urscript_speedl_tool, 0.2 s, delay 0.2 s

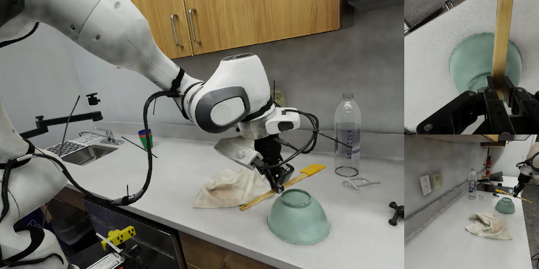R 132 359 544, 18 98 9, -46 0 89, 15. Camera 506, -6 32 94, 98 17 0

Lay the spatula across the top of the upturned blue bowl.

speedl(in_tool([0.025, -0.006, 0.061, 0.00, 0.00, 0.00]), a=5)
rq_move(254)
